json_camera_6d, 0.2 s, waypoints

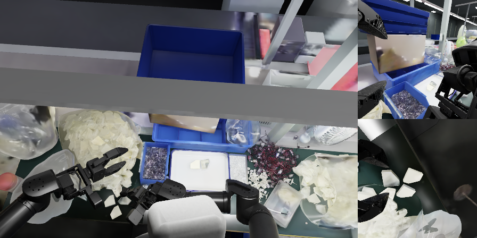R -240 376 1178, -61 33 72, -65 -73 -21, 60. L -202 145 1022, 78 -33 53, -25 62 74, 92. Camera 1265, 1 -44 -90
{"right": {"position": [-0.240, 0.376, 1.178], "rotation": [-0.460, 0.595, -0.660, -0.645, -0.734, -0.212], "gripper": 0.060}, "left": {"position": [-0.202, 0.145, 1.022], "rotation": [0.576, 0.711, -0.403, -0.246, 0.621, 0.744], "gripper": 0.092}}

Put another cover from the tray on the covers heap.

{"right": {"position": [-0.238, 0.369, 1.167], "rotation": [-0.460, 0.596, -0.658, -0.643, -0.735, -0.216], "gripper": 0.061}, "left": {"position": [-0.202, 0.145, 1.022], "rotation": [0.576, 0.711, -0.404, -0.246, 0.622, 0.744], "gripper": 0.092}}
